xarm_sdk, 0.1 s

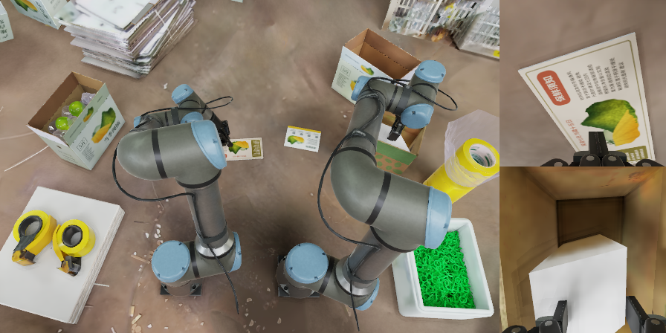R 462 -536 212, 0 1 -100, 89 -46 0, 54. L 508 56 49, -12 -48 -87, 97 -26 0, 1. Camera -231 -43 1269, 46 1 -89, 1 -100 -1
right.set_servo_cartesian([461.5, -535.8, 211.6, -180.0, -0.5, 62.9])
right.set_gripper_position(525)
left.set_servo_cartesian([507.9, 56.3, 48.8, 179.7, 30.0, 75.0])
left.set_gripper_position(5)

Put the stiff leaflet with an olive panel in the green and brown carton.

right.set_servo_cartesian([461.5, -535.8, 227.6, -180.2, -0.2, 62.9])
right.set_gripper_position(590)
left.set_servo_cartesian([507.9, 56.4, 48.8, 179.7, 30.0, 75.0])
left.set_gripper_position(2)
